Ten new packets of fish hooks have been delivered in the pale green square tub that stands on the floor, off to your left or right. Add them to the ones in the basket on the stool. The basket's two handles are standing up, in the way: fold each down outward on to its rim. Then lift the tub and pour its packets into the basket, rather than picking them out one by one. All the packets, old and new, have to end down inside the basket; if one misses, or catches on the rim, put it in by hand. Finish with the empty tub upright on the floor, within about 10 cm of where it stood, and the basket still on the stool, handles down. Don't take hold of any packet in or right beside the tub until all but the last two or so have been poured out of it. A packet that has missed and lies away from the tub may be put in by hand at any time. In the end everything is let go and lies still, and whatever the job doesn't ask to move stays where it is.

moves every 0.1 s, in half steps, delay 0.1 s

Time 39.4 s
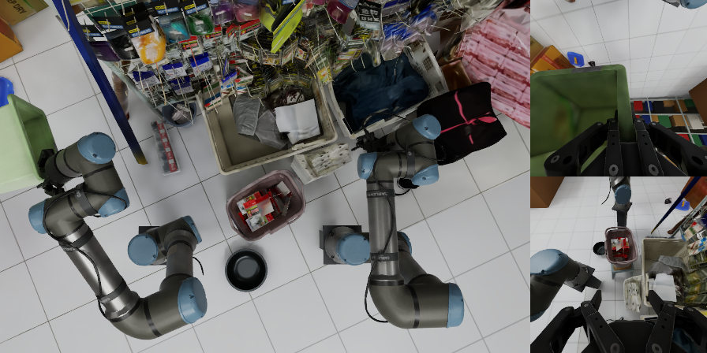C585 R582854294453585478460502592087 L346782270426563479529502404023

hold
L497504507
L490520526503498495490
L478546554507496491490
L465576585509492482490
L451602609513488478490
L438628630516484473490
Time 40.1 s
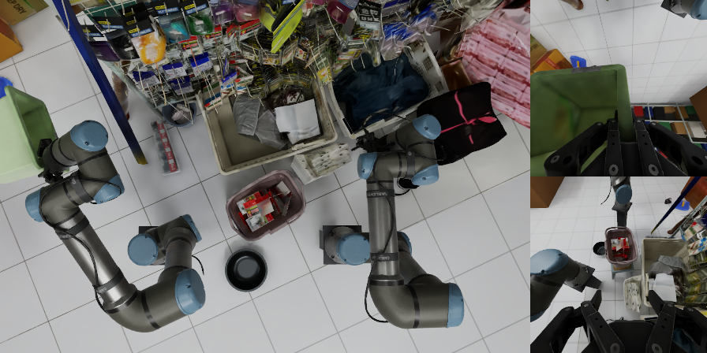C585 R582854294453585478460502592087 L341791281431569479533504406023

L424656642520482471490
L410682648523480468490
L397704650527478465490
L388724646529474463490
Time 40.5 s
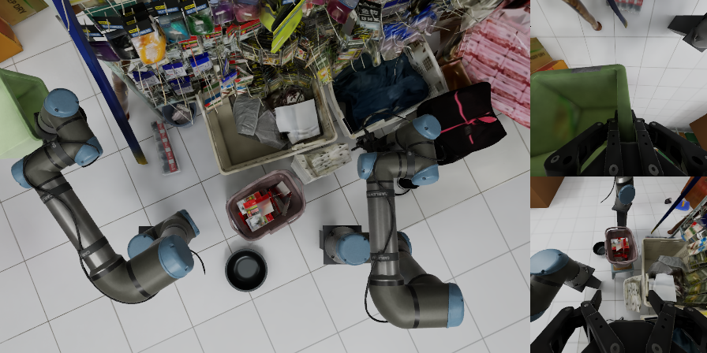C585 R582854294453585478460502592087 L327820307448583482545509411023

L380744637532474460490
L378760621534472460490
L377768603538470459490
L382772584538468461490
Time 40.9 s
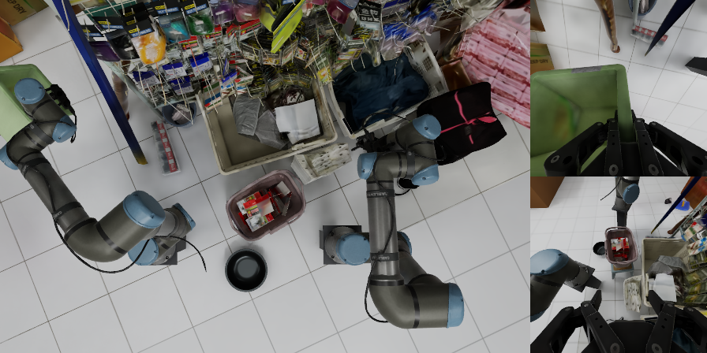C585 R582854294453585478460502592087 L305865331472596495562514423023

L388770562540468461490
L401764540541470463490
L412752520543470465490
L429738501543470467490
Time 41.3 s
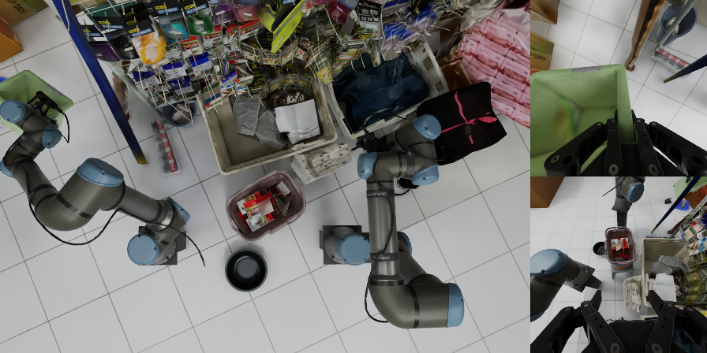C585 R582854294453585478460502592087 L285913343495598517579515441023

L445718488544470469490
L464696477542472471490
L477672469541474475490
L490646463537476478490
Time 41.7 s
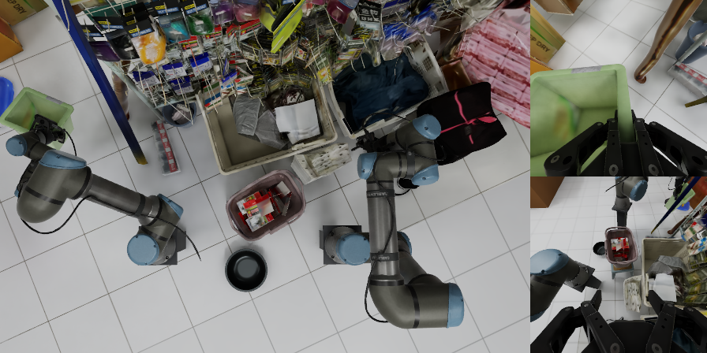C585 R582854294453585478460502592087 L275952341507590543591512460023

L500622464533478480490
L508600464530482483490
L513580468526484486490
L514560473522488488490
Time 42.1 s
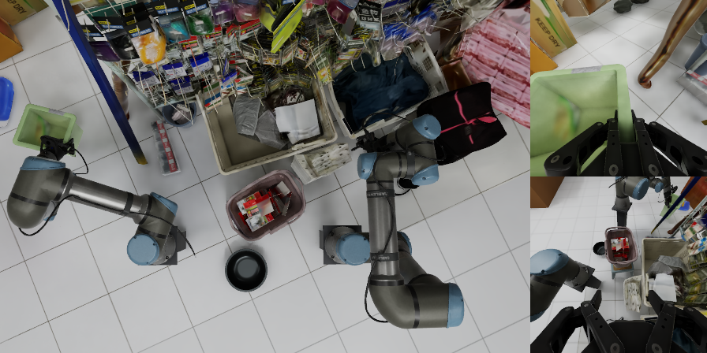C585 R582854294453585478460502592087 L274974334510578562596508475023

L511540480517490491490
L508524487510494496490
L505510493
L504502499
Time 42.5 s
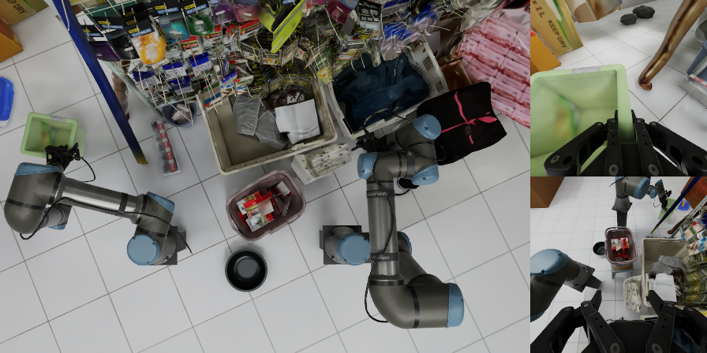C585 R582854294453585478460502592087 L276981331510571570598506481023

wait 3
L502510500
L502518500
L502526500
L500524500502502498490
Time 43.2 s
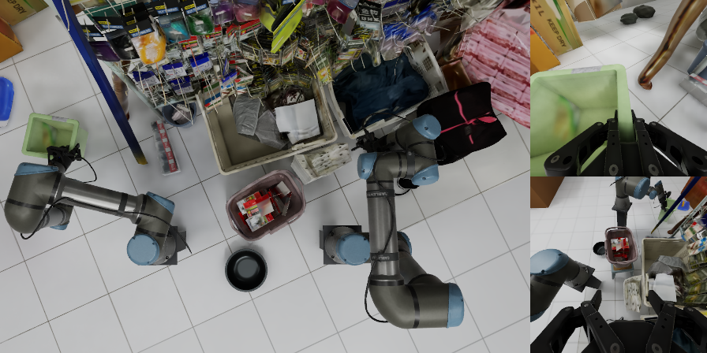C585 R582854294453585478460502592087 L277983331510571570598505481023

L500522500
L500520500
L500514500500500500538
L498506500500500500538
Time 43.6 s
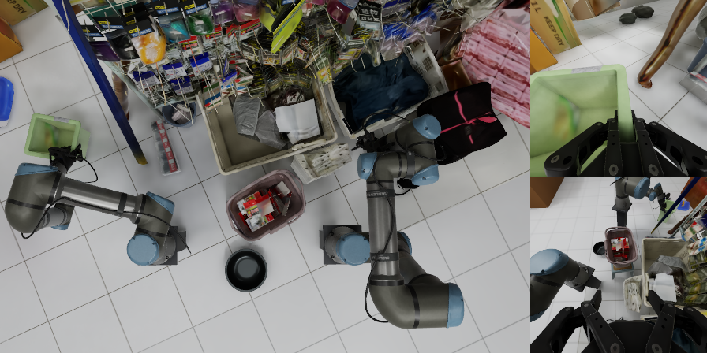C585 R582854294453585478460502592087 L277987331511570570598505480023

L500502498500500500538
L500500498500500500527
L500500500500500500514
hold
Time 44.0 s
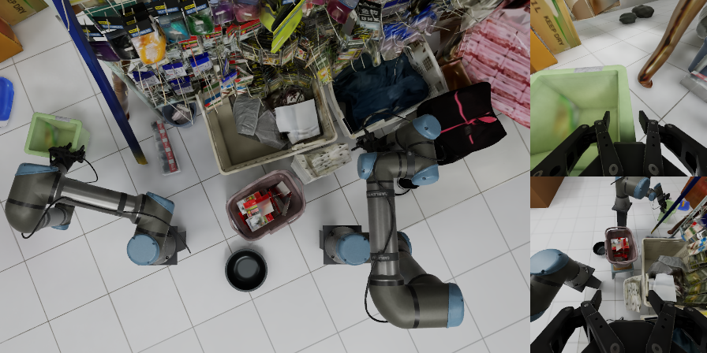C585 R582854294453585478460502592087 L277987331511570570598505480060

hold
hold
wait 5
L499478494500500500527
L498456488500500500527
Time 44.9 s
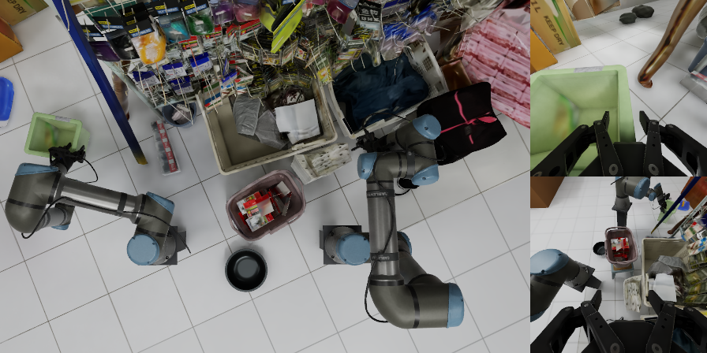C585 R582854294453585478460502592087 L277987331511570570598504480062

L495424479500500502526
L494410477500500502513
L494404475
L494408477
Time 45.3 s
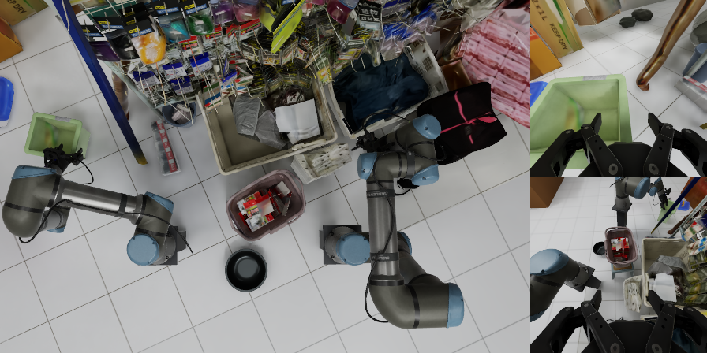C585 R582854294453585478460502592087 L276975327511570570598505480088

L495424481
L495436485
L496464490
L497484494
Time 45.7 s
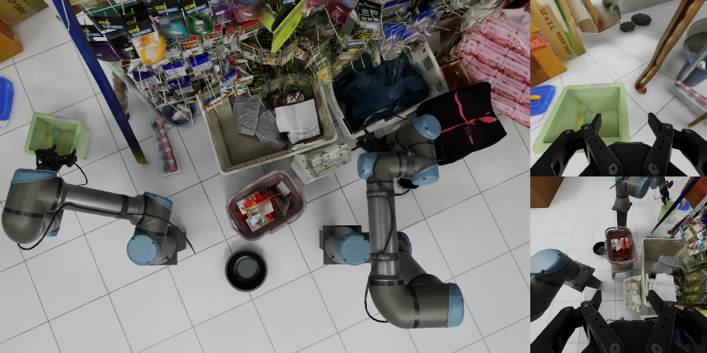C585 R582854294453585478460502592087 L276962324511570570598505480088

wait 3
R496504503500498498500
R483514509499498494500
R464530518496496490500
R443548523494494487500
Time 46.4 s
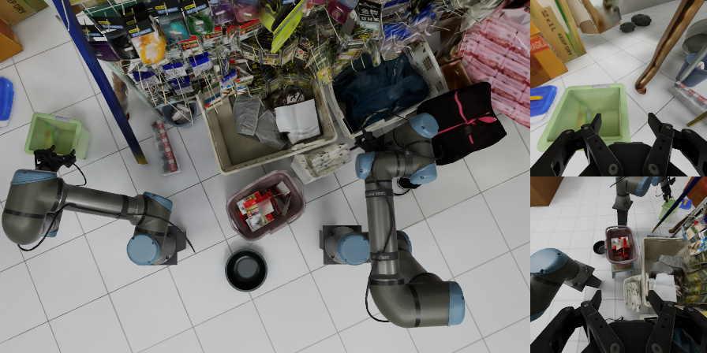C585 R579856296455586477459503591087 L276961324511570570598505480088

R423564526493492483500
R403578526495490479500
R384588521496490474500
R366596511500490472500
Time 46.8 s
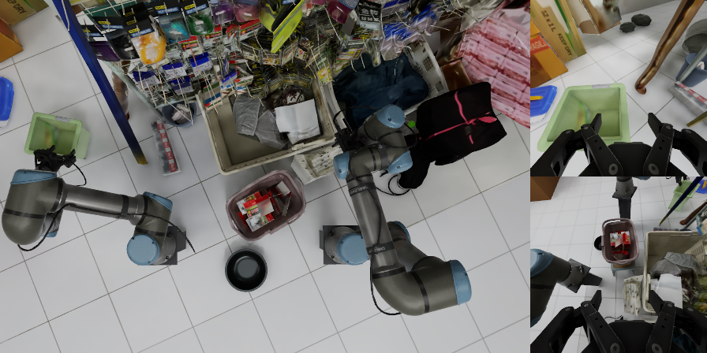C585 R565867300466590472455511589087 L276961324511570570598505480088

R354602497503490471500
R343606481508490472500
R338606461510492474500
R339606443512492476500
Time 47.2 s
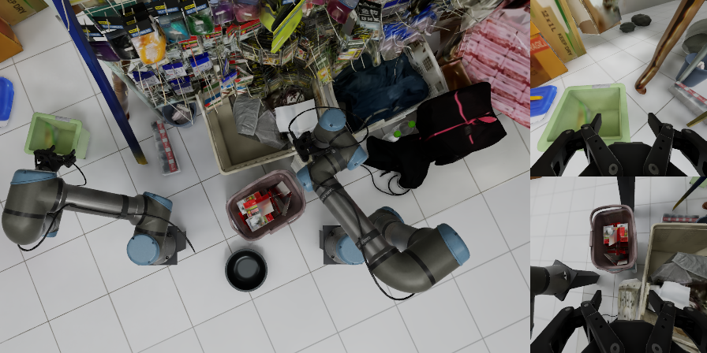C585 R534888298486596474452517586087 L276961324511570570598505480088

R344602424517492479500
R354600408520494483500
R366592398520496487500
R383584391519496491500
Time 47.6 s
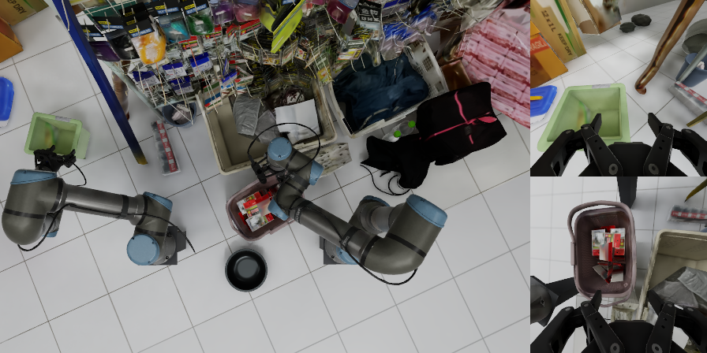C585 R510904285498599483451514586087 L276961324511570570598505480088

R399574391519494495500
R418564394518496499500
R436554403514498500500
R452542418512498502500
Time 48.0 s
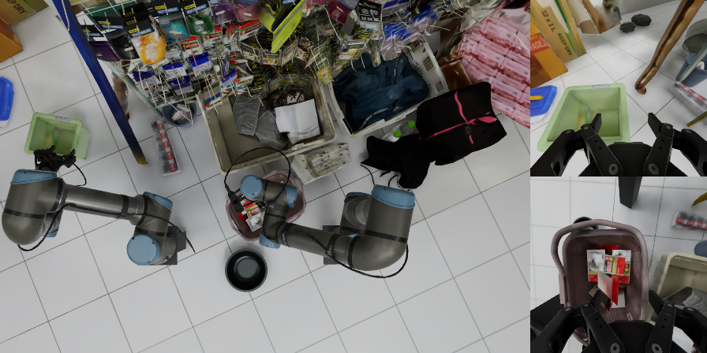C585 R492917265501600495448505586087 L276961324511570570598505480088

R468532438508498501500
R482520462
R494510485
R499504496
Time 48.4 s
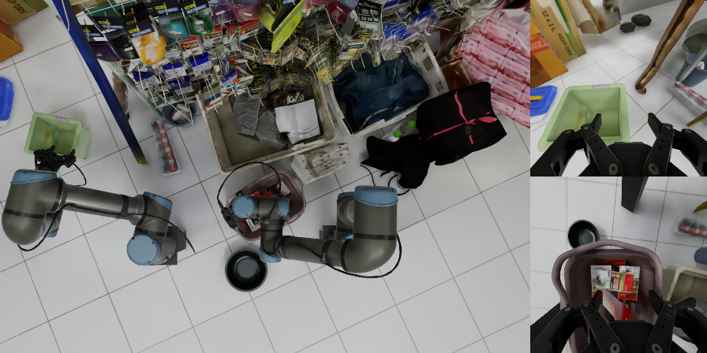C585 R486922255500600499448501585087 L275961324511570570598505480088

hold
hold
hold
R504512501502500500460
R505522503502500500460
